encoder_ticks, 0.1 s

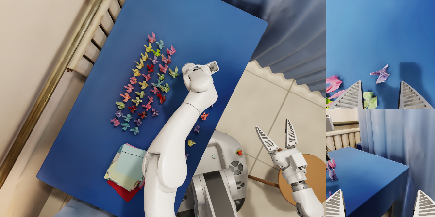R joints -129 3 8 -164 4 -18 7, 336 -249 210, 93 2 -38, 3 -100 0, 119. L joints -54 6 127 -66 -76 48 -27, 631 21 117, 23 -8 -97, -94 -26 -20, 63. Camera 444 184 1269, 5 0 -100, -21 -98 -1
583,2083,2137,177,2098,1847,2126,119,1433,2121,3489,1293,1187,2598,1738,63

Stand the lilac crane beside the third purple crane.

583,2083,2137,177,2098,1847,2126,119,1445,2117,3485,1308,1186,2598,1742,55
